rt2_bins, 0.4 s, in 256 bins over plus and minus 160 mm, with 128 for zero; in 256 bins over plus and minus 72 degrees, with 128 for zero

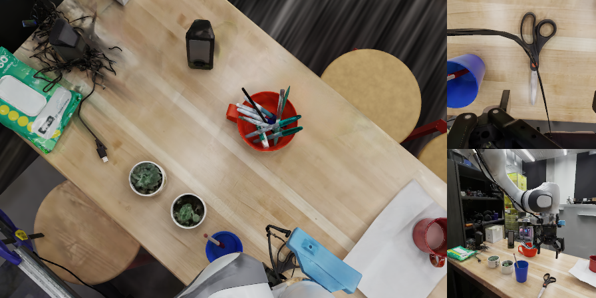R 449 -247 172, -1 0 -100, 2 -100 0, 88. Camera 498 -44 1159, 9 7 -99, 63 -78 0

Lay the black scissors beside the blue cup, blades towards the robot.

1 128 128 128 128 128 128 0
